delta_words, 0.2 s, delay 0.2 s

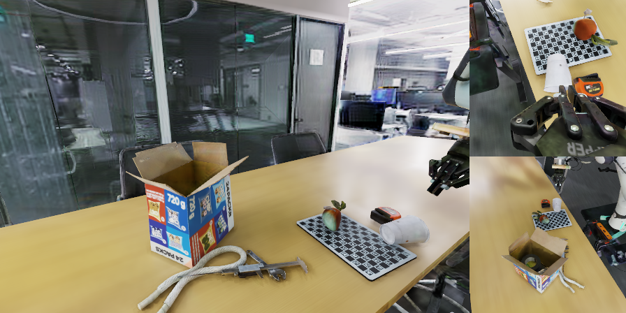R 588 314 640, -56 82 -7, -15 -1 99, 12. Camera 489, -1 29 96, 100 2 0

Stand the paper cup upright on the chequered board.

R right 5 down 35 away 2 tipnear 1 ccw 1 tipleft 1 open 1
